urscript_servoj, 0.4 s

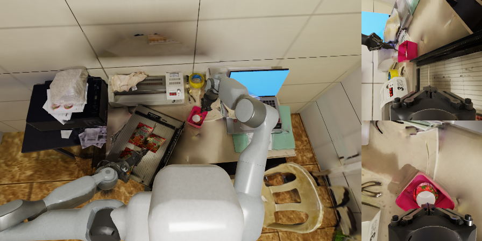R joints 47 76 -129 60 -113 -7 54, 587 -152 109, -5 20 -98, -96 -28 -1, 0. L joints 91 -4 -10 -130 28 10 -3, 343 163 131, 62 -58 -53, -50 23 -83, 1. Camera 41 -11 1234, 40 -1 -92, -1 -100 1
servoj([0.8191, 1.3238, -2.2582, 1.0408, -1.9664, -0.1297, 0.9367]) # right
rq_move(255) # right
servoj([1.5955, -0.0633, -0.1665, -2.2727, 0.4961, 0.1709, -0.0588]) # left
rq_move(252) # left

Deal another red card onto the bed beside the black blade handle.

servoj([1.4692, -0.3717, -0.1258, -2.1956, 0.6877, 0.0986, 0.1542]) # left
rq_move(255) # left
